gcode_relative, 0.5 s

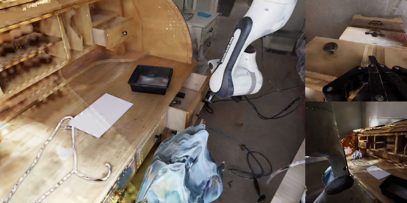R 533 -153 -89, 39 -11 -91, -30 92 -24, 0. Camera 148 613 525, 55 -58 -60, -73 -69 0

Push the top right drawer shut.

G91 G1 X39.4 Y12.2 Z-18.3 A0.2 B-3.0 C0.9 S0.0
